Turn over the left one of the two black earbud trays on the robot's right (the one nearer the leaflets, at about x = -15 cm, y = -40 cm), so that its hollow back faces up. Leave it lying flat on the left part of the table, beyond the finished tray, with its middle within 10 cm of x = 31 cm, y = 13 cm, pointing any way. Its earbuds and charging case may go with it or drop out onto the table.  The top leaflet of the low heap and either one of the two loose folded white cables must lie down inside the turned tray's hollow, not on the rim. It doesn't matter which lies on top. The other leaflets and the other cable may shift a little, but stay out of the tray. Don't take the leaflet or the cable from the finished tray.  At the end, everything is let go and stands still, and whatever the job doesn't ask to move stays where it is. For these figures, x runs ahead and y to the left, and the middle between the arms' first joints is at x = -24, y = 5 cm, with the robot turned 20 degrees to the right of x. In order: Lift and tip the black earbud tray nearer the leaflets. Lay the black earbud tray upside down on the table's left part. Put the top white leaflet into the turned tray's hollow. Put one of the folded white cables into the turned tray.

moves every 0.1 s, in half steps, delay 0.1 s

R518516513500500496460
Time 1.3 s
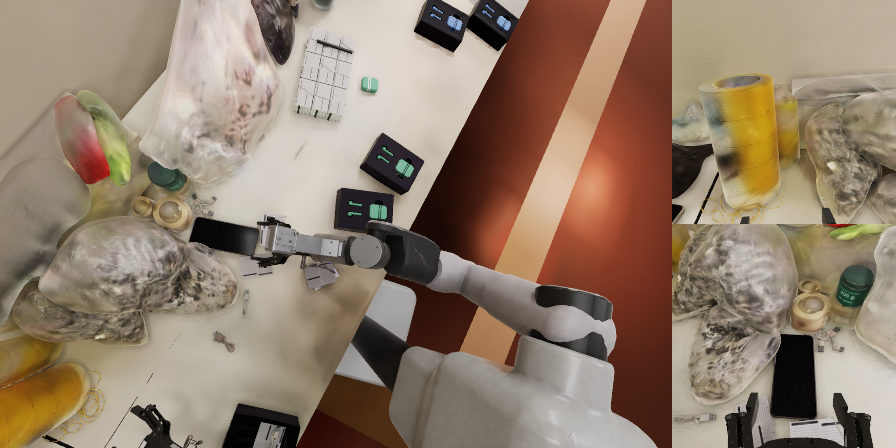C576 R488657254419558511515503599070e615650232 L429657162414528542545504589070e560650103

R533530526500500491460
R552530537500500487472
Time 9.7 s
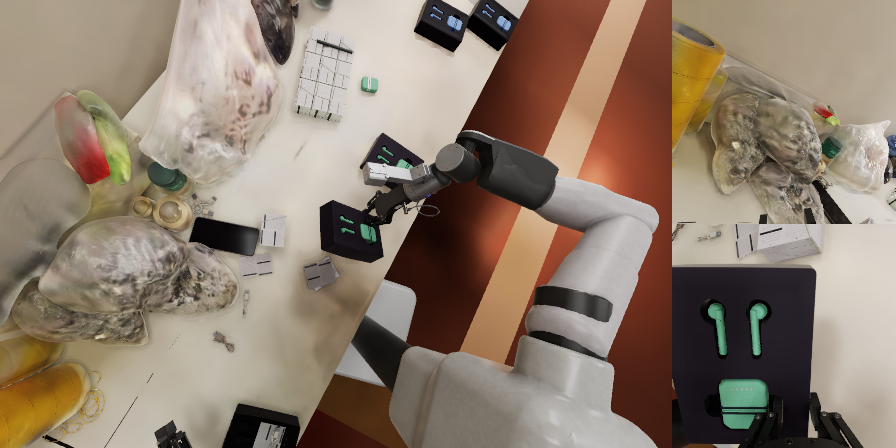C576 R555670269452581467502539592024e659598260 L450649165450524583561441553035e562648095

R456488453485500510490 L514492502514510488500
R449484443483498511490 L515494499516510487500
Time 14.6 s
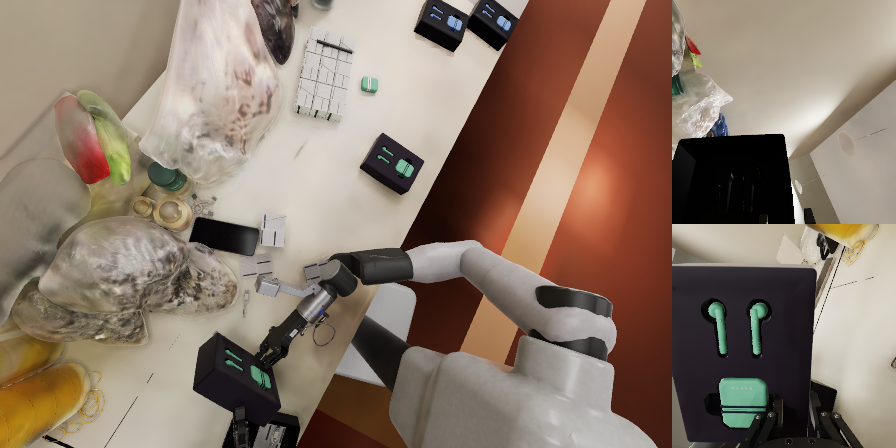C576 R490664184432509428481594529024e614647243 L486636180498470595519406470035e553636074

L500500500500500500464
L500500500500500500477
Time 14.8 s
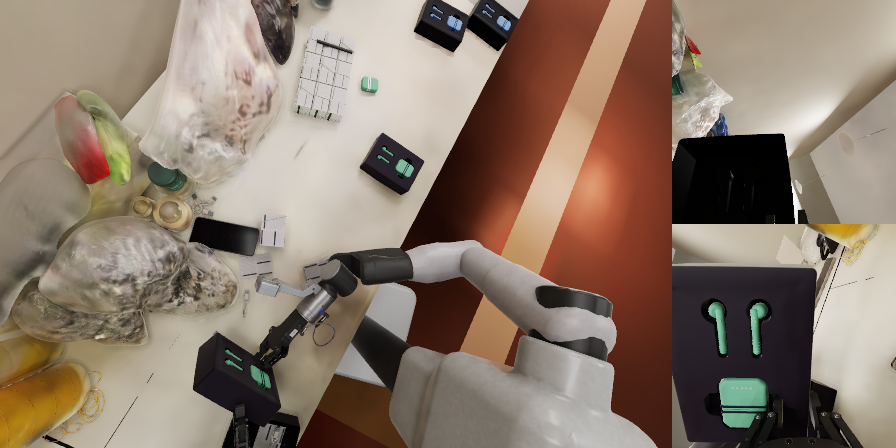C576 R490664184432509428481594530024e614647243 L486636180498469595519406470003e553636074

hold
hold
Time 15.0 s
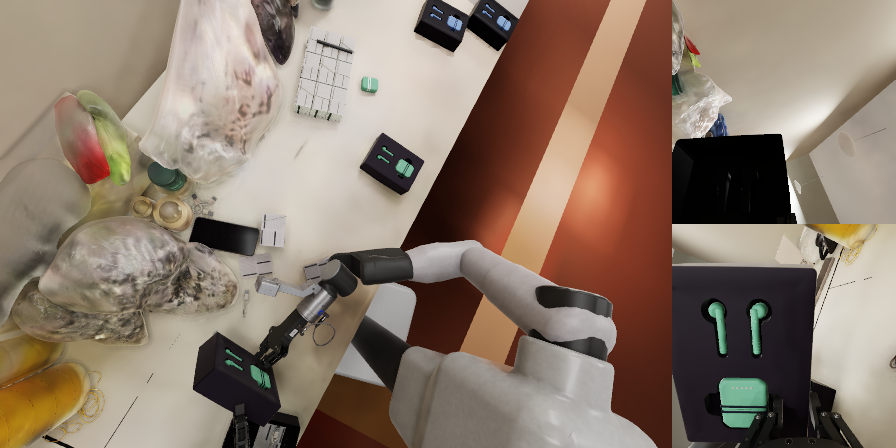C576 R490664184432509428481594529024e614647243 L486636180498469595519407470002e553636074

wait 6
R500500500500500500514
R500500500500500500507
R500500500500500500505
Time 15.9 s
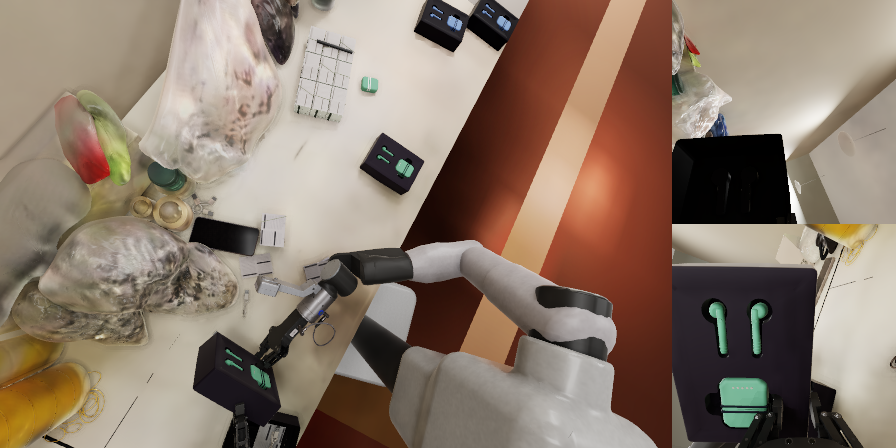C576 R490664184432509428481594529031e614647243 L486636180498470595519406470002e553636074

hold
hold
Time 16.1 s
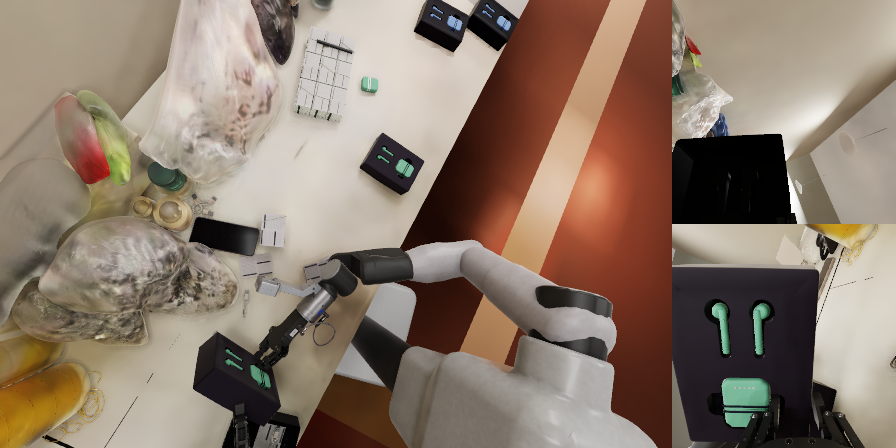C576 R490664184432509428481594529030e614647243 L486636180498470595519406471002e553636074

hold
R518500518
R535500538
